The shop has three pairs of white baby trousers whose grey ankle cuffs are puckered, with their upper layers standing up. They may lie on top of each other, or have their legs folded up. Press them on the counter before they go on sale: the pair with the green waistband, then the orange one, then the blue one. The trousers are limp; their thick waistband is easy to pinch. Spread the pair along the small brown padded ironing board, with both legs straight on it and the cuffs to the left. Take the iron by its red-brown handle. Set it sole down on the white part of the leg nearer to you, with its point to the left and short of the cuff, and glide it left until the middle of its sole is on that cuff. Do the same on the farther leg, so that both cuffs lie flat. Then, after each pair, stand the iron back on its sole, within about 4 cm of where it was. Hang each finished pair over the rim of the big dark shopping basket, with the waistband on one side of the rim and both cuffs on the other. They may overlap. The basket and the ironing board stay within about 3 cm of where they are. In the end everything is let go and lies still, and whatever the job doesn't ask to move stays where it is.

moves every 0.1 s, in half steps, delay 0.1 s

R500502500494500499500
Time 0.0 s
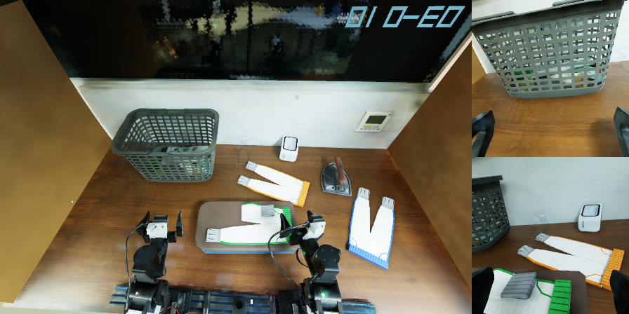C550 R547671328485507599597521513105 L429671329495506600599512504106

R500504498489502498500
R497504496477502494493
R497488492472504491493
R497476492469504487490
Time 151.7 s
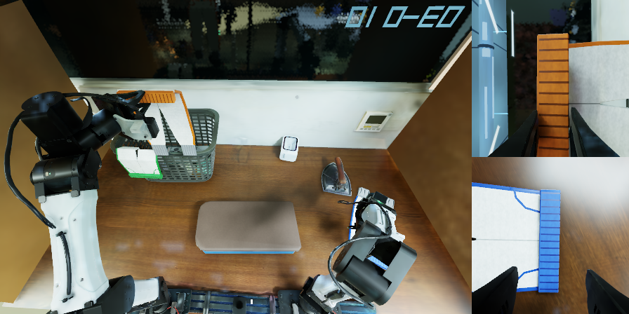C550 R617699302534590475446497416061 L440571358548502588501600497027

hold
hold
hold
hold
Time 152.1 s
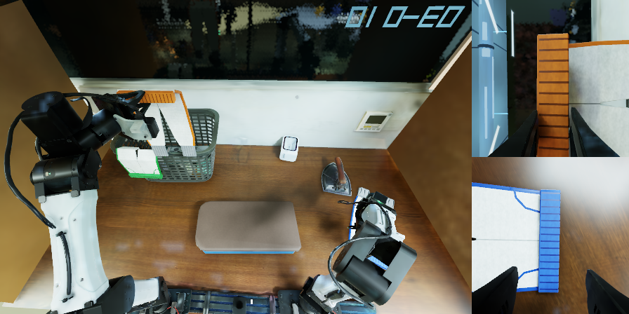C550 R617699302534590475446497416061 L440571358548502588501600497027

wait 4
L500504510
L501504520
L502504544
L501504565
L503500579
L507496578
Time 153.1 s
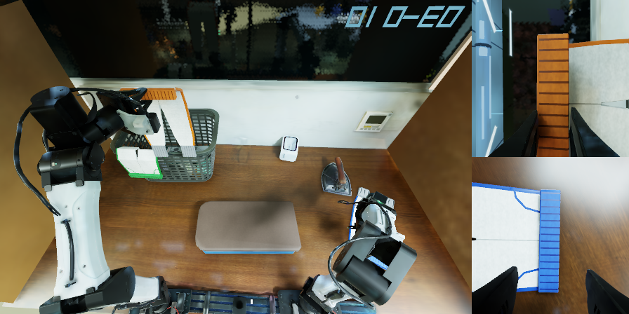C550 R617699302534590475446497416061 L439573365548504588501600495027

L507492578
L507492576
L507492578
L509494578
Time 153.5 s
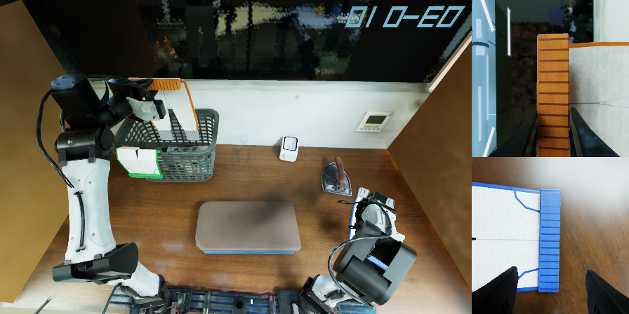C550 R617699302534591475446497416061 L440573380548503588501600496027

L510506567
L508520557
L508538535
L507552519500500500490
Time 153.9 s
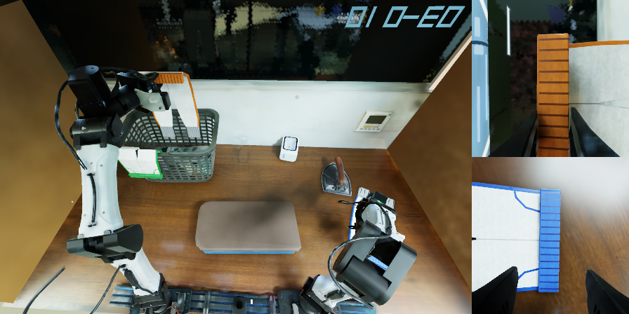C550 R617699302534591475446497416061 L440575390548501588501600498027

R508520497 L509578505492500499490
R513538494 L510566490
R508536490 L511532480
R507542484493500505500 L511522480
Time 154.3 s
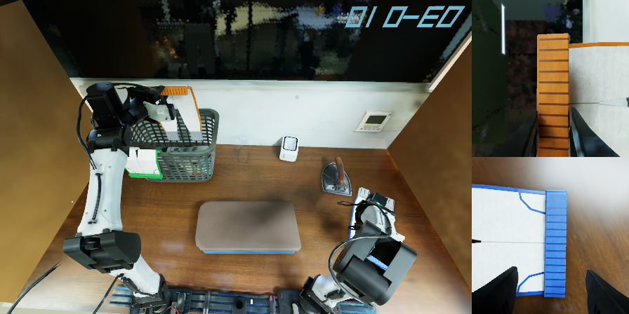C550 R618701302536590477446501416061 L440589392548506588501600492027

R508546486493500505500 L511520482
R510548486493500507500 L509528484500502500490
R505538485493500507500 L510522488
R504534487493498507500 L508510488
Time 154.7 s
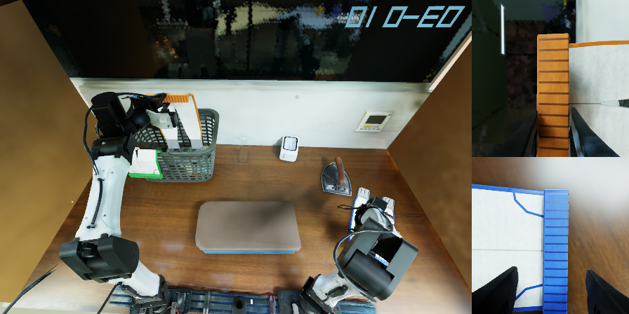C550 R620707302536590477445501416061 L440595391548506588501600492027

R504532489495498505500 L508500488
R504534489495498505500 L510496486
R502534487493500505500 L508494486
R502532487493500507500 L508496486
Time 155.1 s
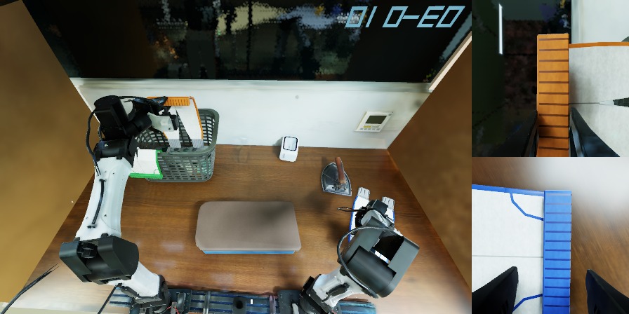C550 R621710301536590477445501416061 L440597391548507588502600491027

R502532487493500507500 L508496488
R504528487495500505500 L508496488
R500524490495500505500 L508492488
R498520490495500505500 L508490488
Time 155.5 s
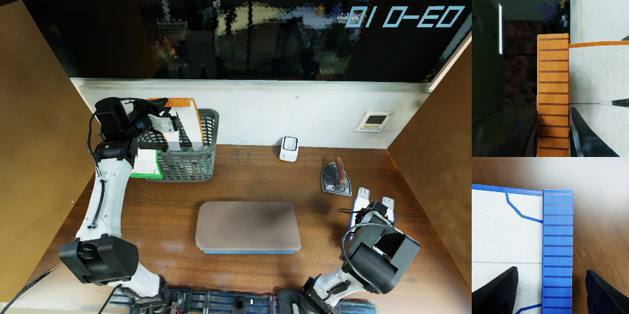C550 R622712301536590477445500416061 L440598391548507588502600491027

R498516490495500505500 L508488488
R498516490495500505500 L508488488
R498516490495500505500 L508490488
R498516490495500505500 L507494493
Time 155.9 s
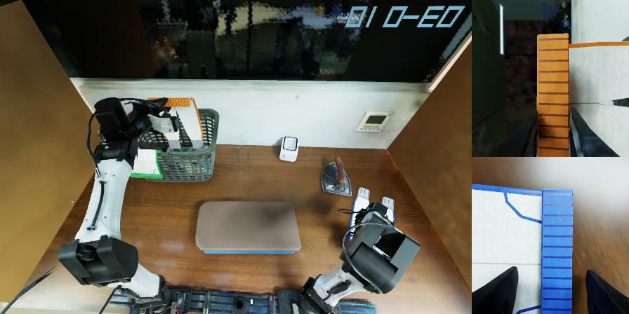C550 R622713301536590477445500416061 L440597390548506588501600493027

R499512494497500505500 L504500499
R499508496 L502504502
R499508496 L500504502
R497508496 L500504502
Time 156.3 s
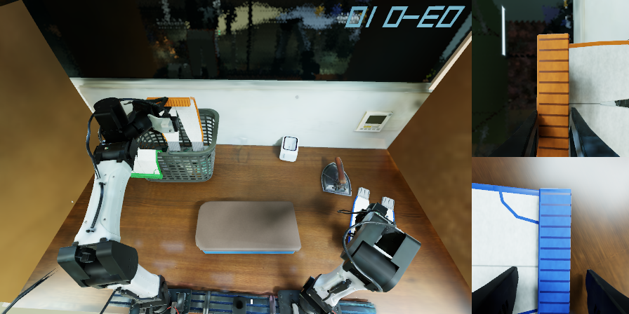C550 R622713300535591476445499416061 L441596389548505587501600494027

R497506496
R497508496
R497506496
R497506496
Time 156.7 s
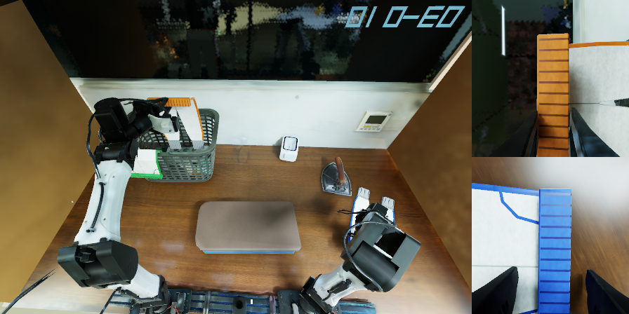C550 R622713300535591476445499416061 L441596389548505587501600493027

R497506496
R497506496
R497506496
R497506496
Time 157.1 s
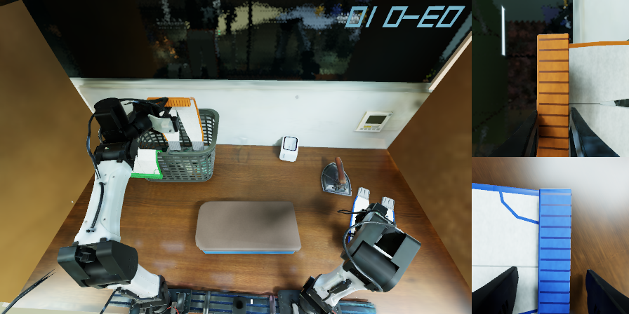C550 R622713300535591476445499416061 L441596389548505587501600493027

R498506498
R498506498
R497506496
R497506496
